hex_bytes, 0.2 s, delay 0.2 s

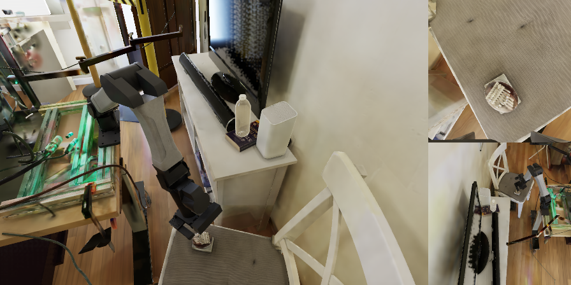R -74 712 368, 30 93 -19, -66 6 -75, 74. Camera 978, 0 68 73, 100 0 0

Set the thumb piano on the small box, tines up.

8067FE80180B7F5802003
